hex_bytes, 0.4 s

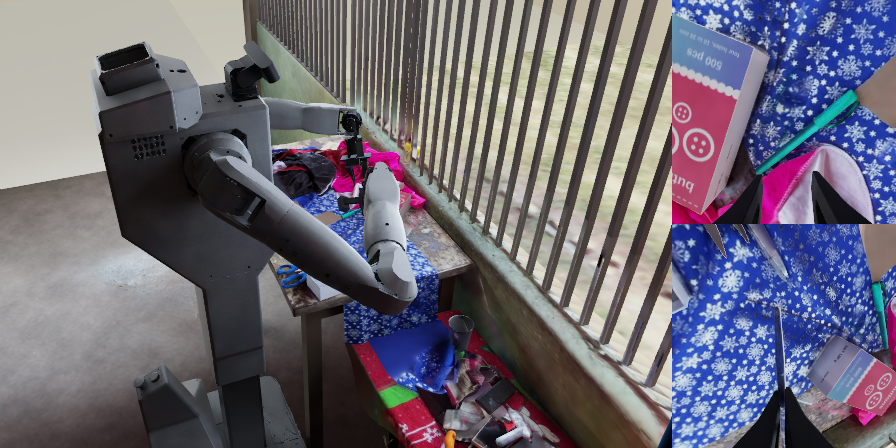R 100 1092 1632, -11 91 40, -15 -41 90, 3. L 80 1120 1897, 13 95 -29, -98 16 8, 29. Camera 1437, 0 56 83, 100 0 0

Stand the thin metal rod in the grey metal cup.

6176436D964F89DB0DFFF77F7E48187586A5B28BA2
